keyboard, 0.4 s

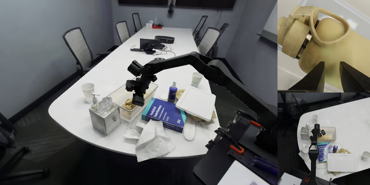R -5 485 634, -31 93 22, 9 -20 98, 15. Camera 602, 2 57 82, 100 -3 0

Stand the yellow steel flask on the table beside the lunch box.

> a6 r2 s5 i3 q8
